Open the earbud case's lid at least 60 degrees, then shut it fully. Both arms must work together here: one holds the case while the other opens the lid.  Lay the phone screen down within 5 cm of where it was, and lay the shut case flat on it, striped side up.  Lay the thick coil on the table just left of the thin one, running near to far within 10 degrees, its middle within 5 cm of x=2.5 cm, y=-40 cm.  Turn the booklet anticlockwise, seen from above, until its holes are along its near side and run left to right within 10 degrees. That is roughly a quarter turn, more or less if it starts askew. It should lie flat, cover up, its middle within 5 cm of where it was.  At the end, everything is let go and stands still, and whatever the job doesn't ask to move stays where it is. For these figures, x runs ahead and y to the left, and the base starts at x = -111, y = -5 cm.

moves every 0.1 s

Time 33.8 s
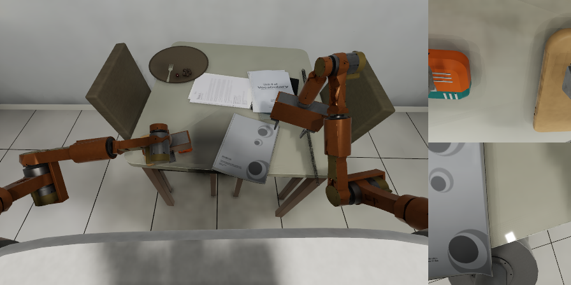C557 R562651357503600508592500461084e584636296 L453676353491594532404500472071e379623310 E500556

L522496508504504501500
L518497506503503501500
L514498506503502501500
L511498504502502500500
L507498503
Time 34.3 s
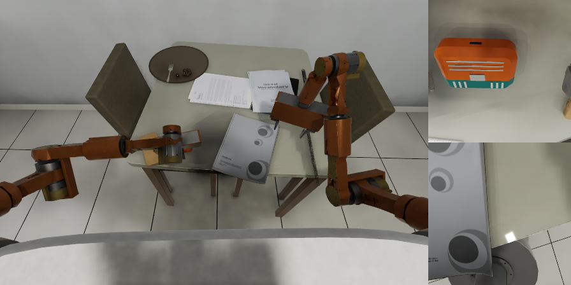C557 R562651357503600508592500461084e584636296 L461675356491592537403500476071e386621313 E500556

L505501503501501501500
L505504502
L504504501501501500500
L504503501
L504503502
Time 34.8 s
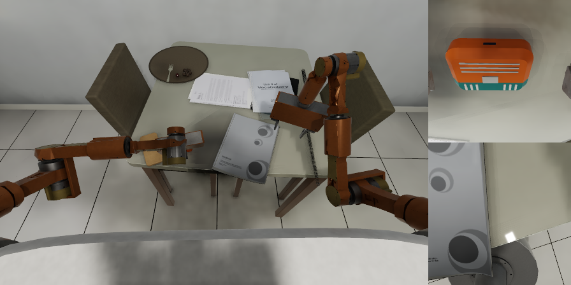C557 R562651357503600508592500461084e584636296 L463677357491592539403500478071e388621313 E500556

L504504502501501500500
L502502501
hold
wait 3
L500502501
L500504503
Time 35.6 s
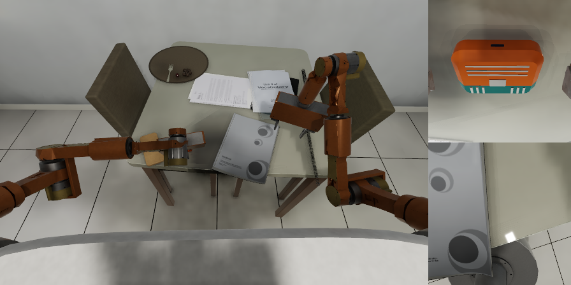C557 R562651357503600508592500461084e584636296 L464678358492591540402500478071e389621313 E500556

L500504504
L500503504
L500503503
L499504503
L499505502
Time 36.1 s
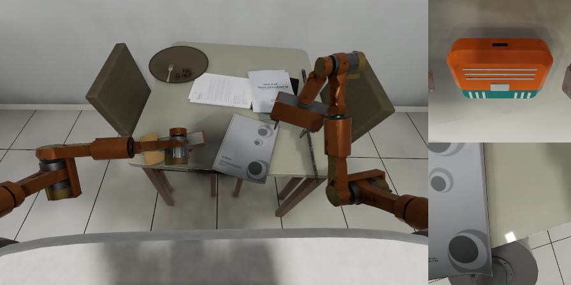C557 R562651357503600508592500461084e584636296 L464680359492591540402500479071e389621313 E500556

L500505501
L500505501
L500505500
L500505500
L500505500
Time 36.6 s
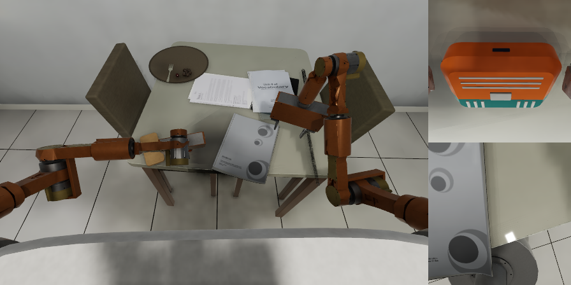C557 R562651357503600508592500461084e584636296 L464682360492591540402500479071e389622313 E500556

L500504500
L500504500
L500504500
L500504500
L500503500
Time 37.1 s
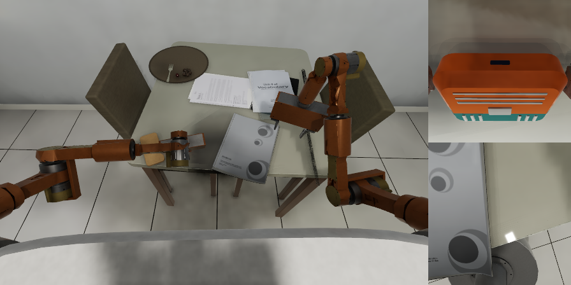C557 R562651357503600508592500461084e584636296 L464684360491591540402500479071e389622312 E500556

L500503500
L500500500
L500500500
hold
L500499500
L500499499
hold
L500499500
hold
L500500500500500500460
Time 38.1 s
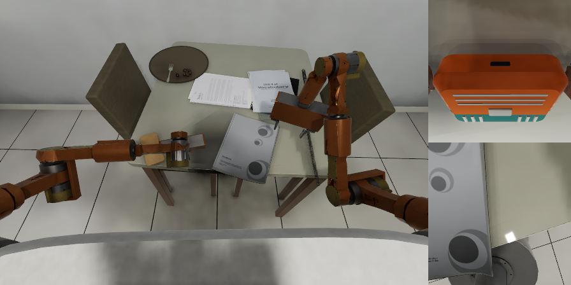C557 R562651357503600508592500461084e584636296 L464684360491591541402500479065e389622312 E500556

L500500500500500500460
L500499500500500500460
L500499500500500500460
L500500500500500500460
L500491500
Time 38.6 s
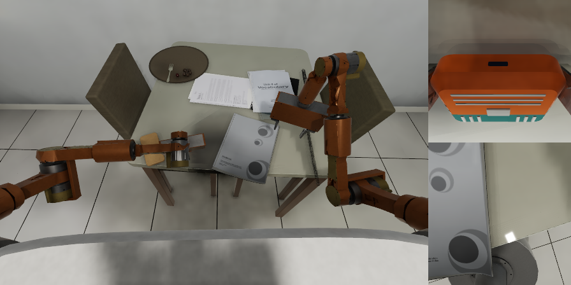C557 R562651357503600508592500461084e584636296 L464684360492591540402500479059e389622312 E500556

L500482500
L500480500
L500479501
L500488500
L500497500
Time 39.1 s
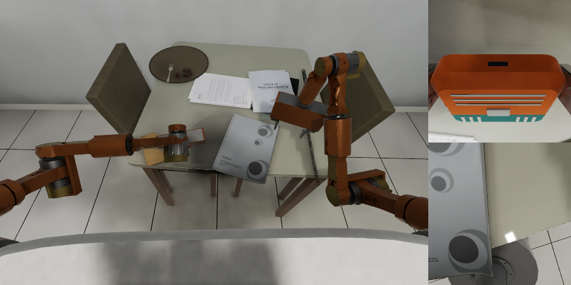C557 R562651357503600508592500461084e583636296 L464676360492591540402501479059e388620314 E500556

hold
hold
R489504501495504505500 L504499500501508500490
R479507501490508510500 L508498500501515499490
R475508502489508512500 L508498499501517499490
R474508502490508512500 L507498499502517499490
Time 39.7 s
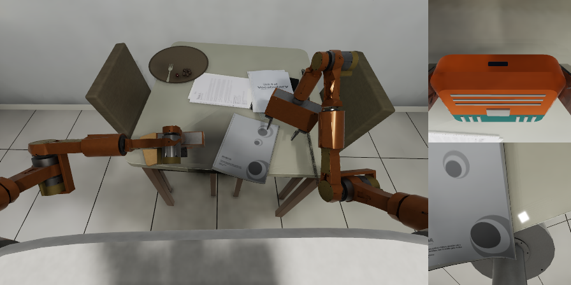C557 R554654358490599494587506451084e577634298 L467675360501590543400501500059e384619316 E500556

R473508502490508513500e493494507 L507498500502517499490
R473508502489508513500e497495507 L507498500502518499490
R475508502489508512500 L508498500502517499490
R475507502490508512500 L508498499502517499490
R474507502490508513500 L508498499501518499490
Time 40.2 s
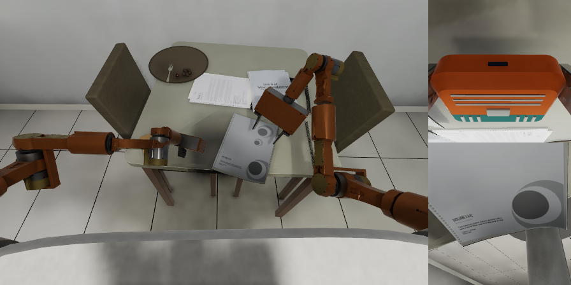C557 R540659359466591479575513436084e572631300 L472674359518589542406503533059e376615318 E500556

R475507503490508512500e499497504 L507498500501517499490
R474507502489508513500e502498504 L507497500502517499490
R475508502489508513500 L507498499502517499490
R475508503489509512500 L507498500502517499490
R475507502489508512500 L508498499502517499490
